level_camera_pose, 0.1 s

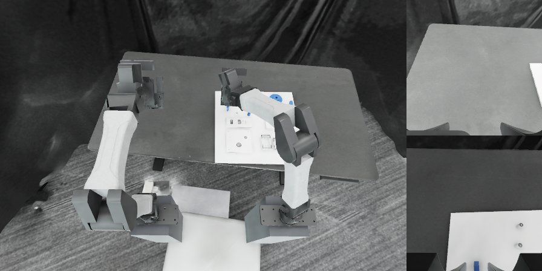R 107 803 595, 2 71 71, 100 2 -5, 30. L -193 642 476, 2 66 75, 100 1 -3, 74. Camera 871, -1 88 47, 100 1 0
R527701399502571571600502495030 L452660369502566575600501497074

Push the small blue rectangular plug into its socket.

R527705398501573569600501497030
